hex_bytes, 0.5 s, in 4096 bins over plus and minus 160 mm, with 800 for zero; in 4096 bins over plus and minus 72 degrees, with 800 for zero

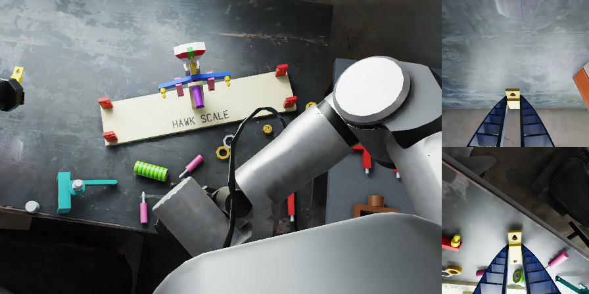R -65 853 135, -13 97 22, -86 0 -51, 18. L -397 793 358, 6 87 50, -99 -1 14, 17. Camera 869, 0 96 29, 100 0 0

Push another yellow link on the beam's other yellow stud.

7DA80377F7FF8007FBFFF800800800800800800FFF
